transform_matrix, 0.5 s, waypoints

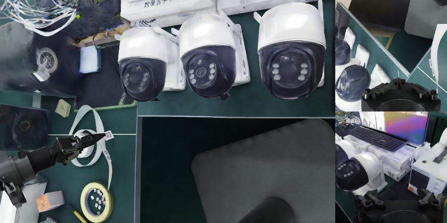R 292 -448 190, 74 31 -60, 38 -92 -1, 89. L 360 191 118, 18 -60 -78, -21 75 -63, 0. Camera 209 -290 693, 22 44 -87, -27 -83 -49
right matrix: 0.552 0.383 0.741 0.292 0.223 -0.924 0.311 -0.448 0.803 -0.007 -0.596 0.190; gripper: 0.089
left matrix: -0.961 -0.210 0.183 0.360 -0.278 0.748 -0.603 0.191 -0.010 -0.630 -0.777 0.118; gripper: 0.000

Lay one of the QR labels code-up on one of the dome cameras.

left matrix: -0.896 -0.250 0.367 0.371 -0.444 0.498 -0.745 0.113 0.003 -0.830 -0.557 0.089
